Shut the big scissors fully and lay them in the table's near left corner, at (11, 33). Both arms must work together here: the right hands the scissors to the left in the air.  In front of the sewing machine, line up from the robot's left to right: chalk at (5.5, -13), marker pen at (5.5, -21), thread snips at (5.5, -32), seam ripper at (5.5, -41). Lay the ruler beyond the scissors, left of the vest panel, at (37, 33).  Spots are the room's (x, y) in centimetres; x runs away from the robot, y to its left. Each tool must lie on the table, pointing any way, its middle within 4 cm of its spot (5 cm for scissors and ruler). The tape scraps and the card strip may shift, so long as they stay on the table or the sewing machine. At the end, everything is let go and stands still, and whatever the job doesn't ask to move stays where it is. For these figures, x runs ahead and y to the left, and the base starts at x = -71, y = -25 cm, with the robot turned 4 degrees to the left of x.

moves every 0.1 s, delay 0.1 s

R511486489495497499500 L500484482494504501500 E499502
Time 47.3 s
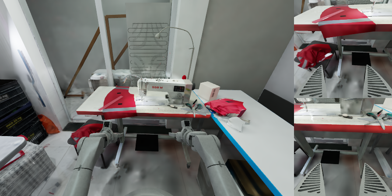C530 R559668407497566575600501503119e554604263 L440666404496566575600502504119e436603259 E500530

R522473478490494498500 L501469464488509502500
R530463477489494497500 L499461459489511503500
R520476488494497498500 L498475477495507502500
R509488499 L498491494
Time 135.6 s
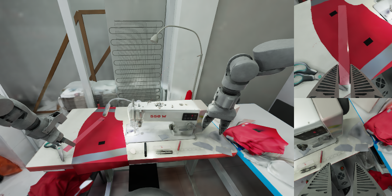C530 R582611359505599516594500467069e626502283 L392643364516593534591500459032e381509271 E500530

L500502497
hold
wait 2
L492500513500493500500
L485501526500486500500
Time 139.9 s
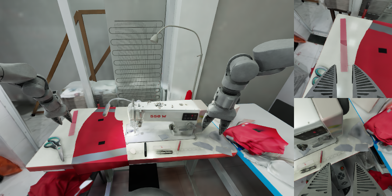C530 R582611359505599516594500467069e626502283 L369631398488593535593499535047e399506302 E500530

hold
hold
hold
hold
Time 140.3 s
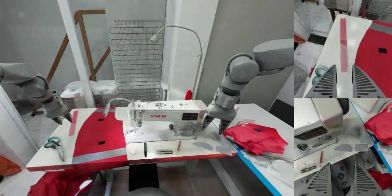C530 R582611359505599516594500467069e626502283 L369631397488593535593499535047e399506302 E500530

hold
hold
hold
hold
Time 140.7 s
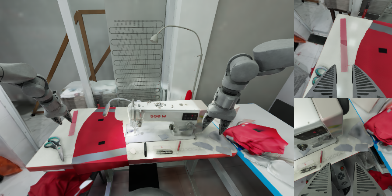C530 R582611359505599516594500467069e626502283 L369631397488593535593499535047e399506302 E500530

hold
hold
hold
hold
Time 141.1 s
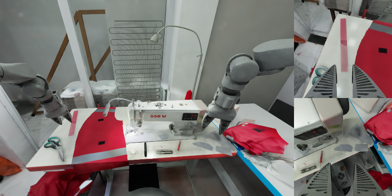C530 R582611359505599516594500467069e626502283 L369631397488593535594499535047e399506302 E500530

done
